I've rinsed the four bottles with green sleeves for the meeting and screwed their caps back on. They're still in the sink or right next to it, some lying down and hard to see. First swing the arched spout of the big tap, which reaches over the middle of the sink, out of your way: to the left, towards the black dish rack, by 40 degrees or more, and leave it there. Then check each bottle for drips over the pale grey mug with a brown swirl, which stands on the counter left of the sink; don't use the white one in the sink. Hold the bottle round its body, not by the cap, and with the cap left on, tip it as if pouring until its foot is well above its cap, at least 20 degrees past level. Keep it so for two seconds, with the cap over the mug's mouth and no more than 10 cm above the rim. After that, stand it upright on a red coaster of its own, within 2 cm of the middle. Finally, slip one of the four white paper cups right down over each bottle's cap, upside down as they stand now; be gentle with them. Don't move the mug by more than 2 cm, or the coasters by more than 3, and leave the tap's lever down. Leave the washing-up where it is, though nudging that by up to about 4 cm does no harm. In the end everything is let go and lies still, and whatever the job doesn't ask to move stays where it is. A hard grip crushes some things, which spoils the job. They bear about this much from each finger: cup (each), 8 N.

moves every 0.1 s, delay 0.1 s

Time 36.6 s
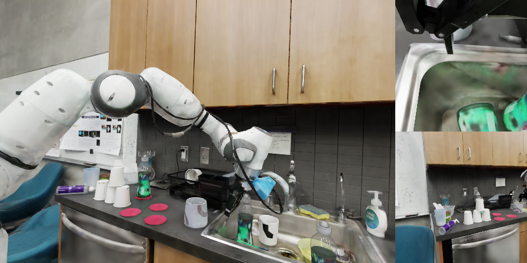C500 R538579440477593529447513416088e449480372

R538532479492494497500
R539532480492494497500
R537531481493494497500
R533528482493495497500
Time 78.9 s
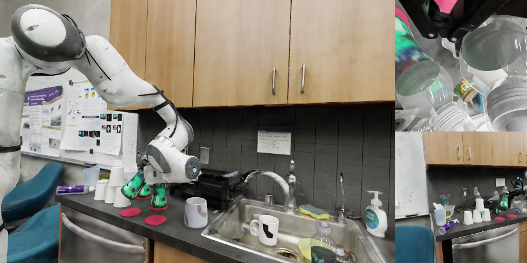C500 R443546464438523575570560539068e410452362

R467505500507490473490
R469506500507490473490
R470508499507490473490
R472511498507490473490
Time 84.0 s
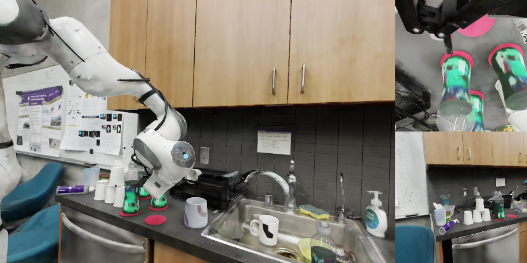C500 R463556444466548581593503537088e400449353

R546506483498507504500
R547506483498507504500
R548507483497507504500
R548507483497508504500
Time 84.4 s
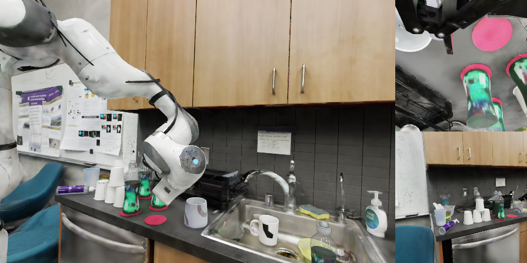C500 R476558439473548584596504529088e406450354

R548508483497508504500
R548508483497508503500
R549509483497508503500
R550509484498508503500
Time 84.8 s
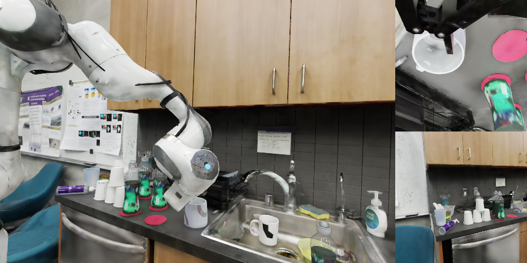C500 R489560433480549585598505520088e412452355

R550509484498508503500
R551509484498508503500
R551509484498509503500
R552508484498509502500
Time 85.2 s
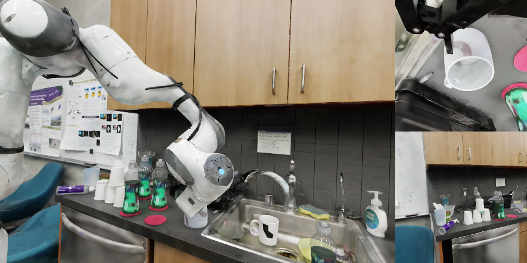C500 R502563428487550586599506512088e419454356

R552508484499509502500
R551508484499509502500
R551509484499509502500
R551510484499509502500
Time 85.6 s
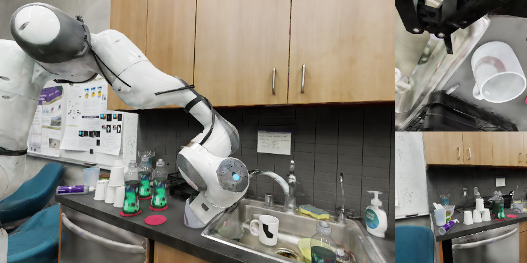C500 R515565423495551586600505503088e426457357

R552510484499509502500
R552510483499509502500
R552509483499509502500
R552509483499509502500
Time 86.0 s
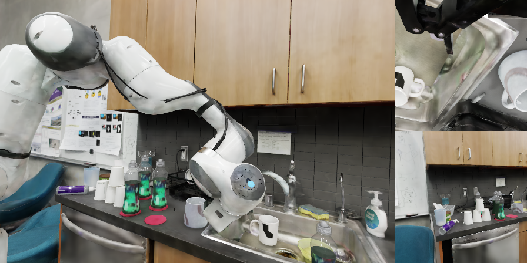C500 R529568417502552585600504494088e432461358

R552509483499509502500
R552510483500509502500
R552510483500509502500
R552511482500509502500
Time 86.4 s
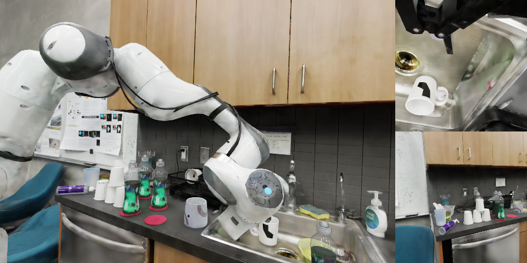C500 R542571412510553584599504486088e439466358

R552511482500509501500
R553511482500509501500
R552511482500510501500
R552511482500510501500
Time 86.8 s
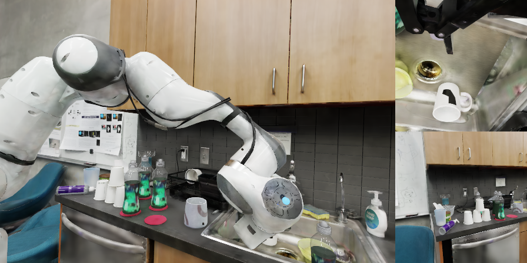C500 R555574406518553583597502477088e445471358

R552511482501509501500
R552510481501509501500
R553510481501509501500
R553511480501510501500
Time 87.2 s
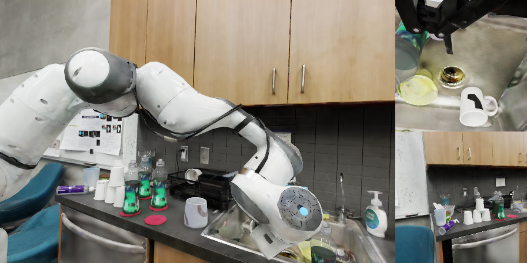C500 R568577401526553580595501468088e451478358

R553511481501510501500
R550511482501509500500
R546510484501508500500
R540508486501507500500
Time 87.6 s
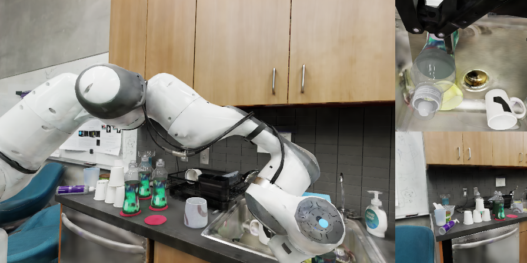C500 R581580395534553578592500460088e457485357

R529505490501505501500
R525504492501504501500
R522502493501504501500
R521502492501504501500
